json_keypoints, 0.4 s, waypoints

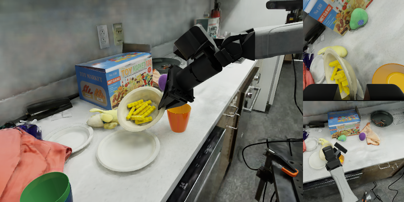R 542 10 105, 74 -19 -64, -62 -54 -57, 8. Camera 369 464 373, 37 -81 -45, -92 -39 -4
{"arm": {"points": [452.9, 32.5, 182.2, 550.9, 17.3, 113.2, 533.4, 2.3, 97.4]}}

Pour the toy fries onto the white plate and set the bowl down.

{"arm": {"points": [452.7, 59.3, 182.7, 546.5, 21.2, 117.1, 529.9, 4.5, 107.9]}}
